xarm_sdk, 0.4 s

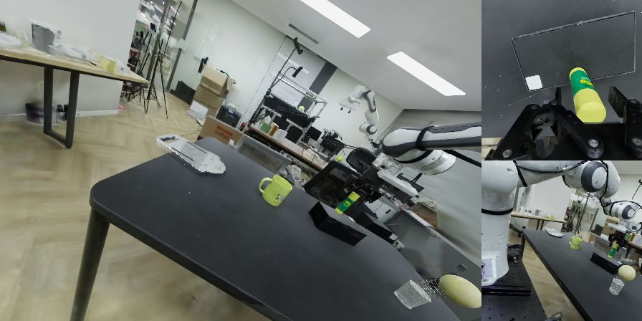R 795 -8 154, 3 0 -100, 0 100 0, 60. Camera 120 479 306, 93 2 -36, 20 -85 48
arm.set_servo_cartesian([795.5, -8.4, 153.7, 180.0, 1.7, -179.9])
arm.set_gripper_position(607)

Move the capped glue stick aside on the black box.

arm.set_servo_cartesian([794.2, -9.6, 154.0, 180.2, 1.9, -180.4])
arm.set_gripper_position(606)
